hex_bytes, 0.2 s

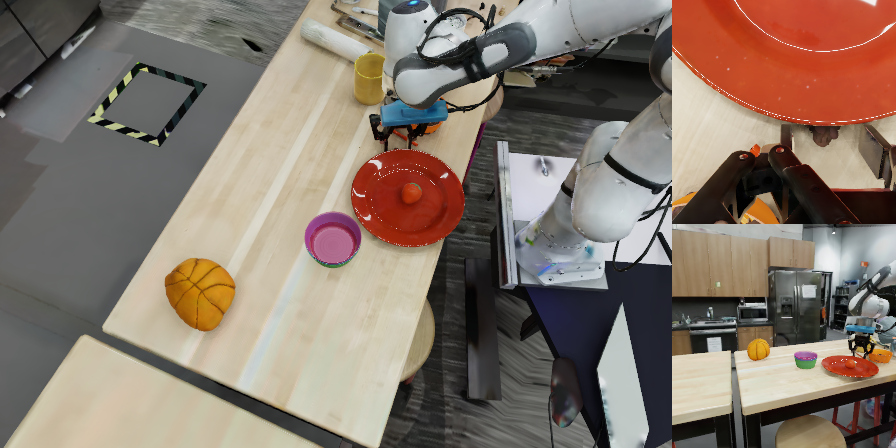R 145 885 662, 4 97 -22, -100 2 -9, 54. Camera 904, 0 89 45, 100 1 0

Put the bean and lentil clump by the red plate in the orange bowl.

8018007FC800800800655
